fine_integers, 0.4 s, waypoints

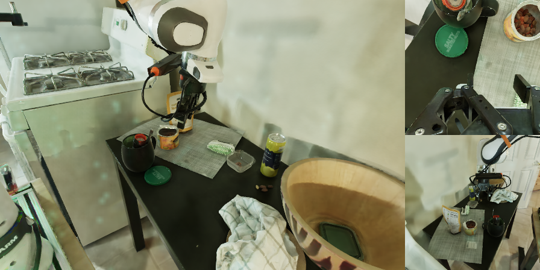R 487 38 181, -8 20 -98, 88 48 3, 60. Camera 102 -418 505, 61 59 -53, 72 -70 4
48724,3822,18118,-15087,-25501,-2025,6007

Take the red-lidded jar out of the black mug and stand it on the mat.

41099,8733,20057,-11873,-26483,-2396,6026
